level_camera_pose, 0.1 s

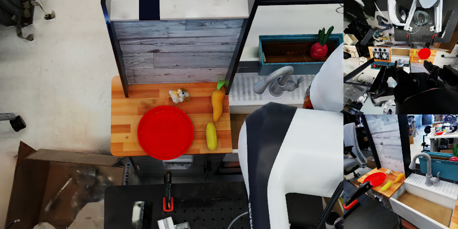R 249 724 196, 11 99 7, -99 12 -6, 88. Camera 1340, 0 96 29, 100 0 0
R562681299511599507401512494088

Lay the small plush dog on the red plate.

R561684301510599507401511493088
